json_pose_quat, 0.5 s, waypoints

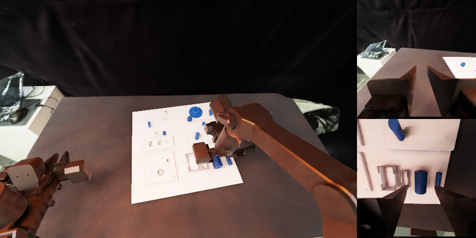R 360 -169 61, 5 1 -100, 18 -98 0, 59. L 340 313 138, 93 18 -31, 19 -98 0, 23. Camera 164 -24 556, 59 -2 -81, -2 -100 1
{"right": {"position": [0.360, -0.169, 0.061], "rotation": [0.002, -0.996, -0.090, -0.025], "gripper": 0.059}, "left": {"position": [0.340, 0.313, 0.138], "rotation": [0.056, -0.805, -0.074, -0.586], "gripper": 0.023}}

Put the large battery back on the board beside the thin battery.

{"right": {"position": [0.368, -0.179, 0.093], "rotation": [0.012, -0.993, -0.077, -0.087], "gripper": 0.060}, "left": {"rotation": [0.056, -0.806, -0.074, -0.585]}}
